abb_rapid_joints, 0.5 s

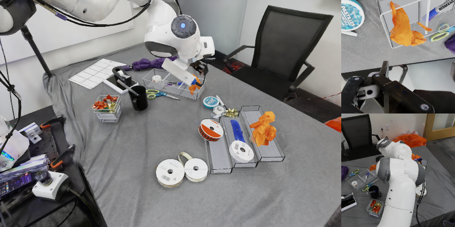R joints -35 45 23 -87 37 146 -62, 785 -135 190, 50 44 -75, -29 90 34, 88. Camera 275 -732 627, 39 63 -67, 82 -57 -6
MoveAbsJ [-34.8,45.2,23.4,-87.2,37.0,145.6,-61.8], vmax, fine, tool0;
g_MoveTo 87.8;

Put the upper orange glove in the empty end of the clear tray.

MoveAbsJ [-35.3,43.5,23.6,-89.1,37.2,144.9,-61.7], vmax, fine, tool0;
g_MoveTo 88.0;
